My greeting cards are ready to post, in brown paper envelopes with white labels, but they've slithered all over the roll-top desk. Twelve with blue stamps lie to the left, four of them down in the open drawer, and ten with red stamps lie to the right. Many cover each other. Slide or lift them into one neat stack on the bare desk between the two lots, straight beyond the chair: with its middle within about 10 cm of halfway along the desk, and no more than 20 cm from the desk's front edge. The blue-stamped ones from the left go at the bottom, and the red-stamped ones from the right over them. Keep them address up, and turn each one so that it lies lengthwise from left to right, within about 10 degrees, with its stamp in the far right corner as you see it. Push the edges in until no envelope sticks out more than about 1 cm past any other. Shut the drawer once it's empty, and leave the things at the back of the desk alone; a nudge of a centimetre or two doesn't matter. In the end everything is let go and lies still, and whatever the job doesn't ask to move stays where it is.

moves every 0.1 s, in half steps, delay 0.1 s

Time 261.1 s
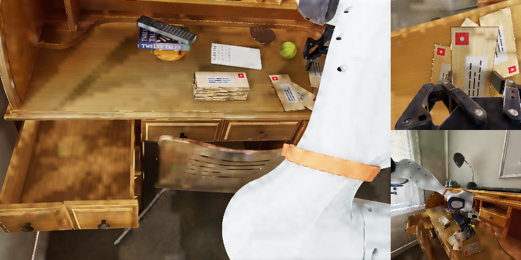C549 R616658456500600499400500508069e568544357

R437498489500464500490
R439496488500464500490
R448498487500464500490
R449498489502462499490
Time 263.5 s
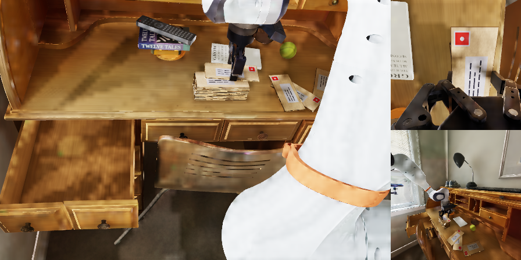C549 R545658445501600499503499400069e553527346

R481512496500488500490
R475514495500490500490
R483510500
R493512500
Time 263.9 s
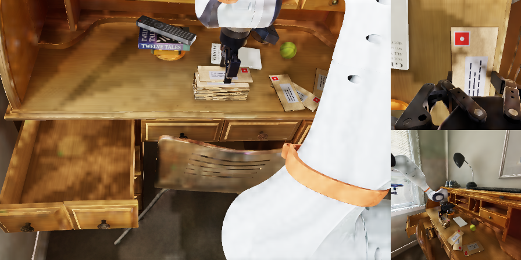C549 R541660444501600500509499400069e552527347

R498514501
R496518501
R496514501
R498512501
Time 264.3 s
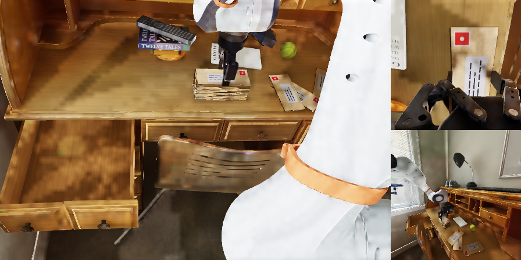C549 R540662444501600500509500400069e552528348

R501512502
R501508502500498500518
R499504503500498500518
R499500503500500500518
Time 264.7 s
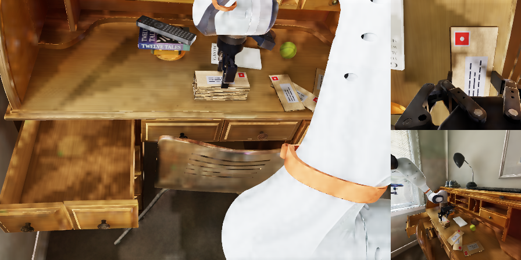C549 R540664444501600500510500400073e552529348

R500502500500500500512
hold
hold
hold
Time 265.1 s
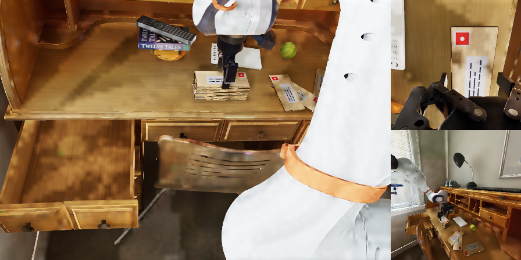C549 R540664444501600500510500401087e552529348

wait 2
R506482501
R511464502
R527460501500512500500
R539468500500526500500
R546486503500532500500
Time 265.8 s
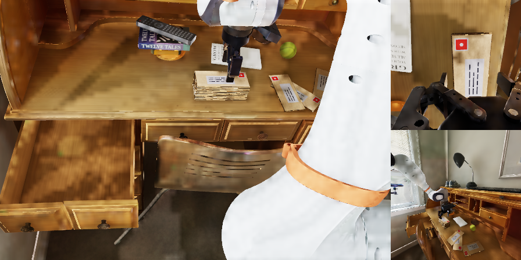C549 R545658445501600500501500400087e553526346

R543488503500536500500
R541488504500536500500
R541488504500536500500
R542492505500536500500
